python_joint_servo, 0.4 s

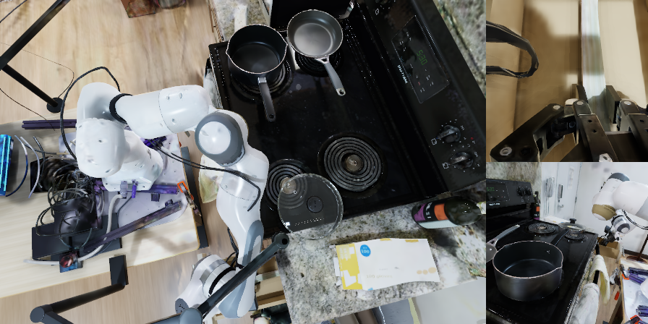R joints -6 76 -63 -121 122 96 49, 301 -495 -104, 60 0 -80, -1 -100 -1, 25. Camera 287 -370 961, 7 28 -96, 97 -25 0
arm.servo_j([-0.106, 1.333, -1.099, -2.107, 2.132, 1.669, 0.853])
arm.gripper.move(0.025)

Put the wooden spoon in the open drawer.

arm.servo_j([-0.097, 1.336, -1.103, -2.119, 2.140, 1.666, 0.848])
arm.gripper.move(0.000)
